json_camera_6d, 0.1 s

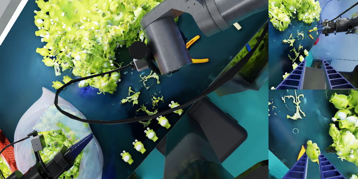R 122 -122 664, 16 -5 99, -38 -93 1, 25. L -138 145 607, 71 -68 20, 21 -7 -98, 41. Camera 763, -19 8 -98
{"right": {"position": [0.122, -0.122, 0.664], "rotation": [-0.912, 0.375, 0.167, -0.378, -0.926, 0.014], "gripper": 0.025}, "left": {"position": [-0.138, 0.145, 0.607], "rotation": [-0.675, -0.731, -0.096, 0.212, -0.068, -0.975], "gripper": 0.041}}

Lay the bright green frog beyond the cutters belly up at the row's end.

{"right": {"position": [0.106, -0.101, 0.660], "rotation": [-0.994, -0.035, 0.104, 0.036, -0.999, 0.013], "gripper": 0.013}, "left": {"position": [-0.118, 0.129, 0.611], "rotation": [-0.673, -0.733, -0.095, 0.209, -0.066, -0.976], "gripper": 0.040}}
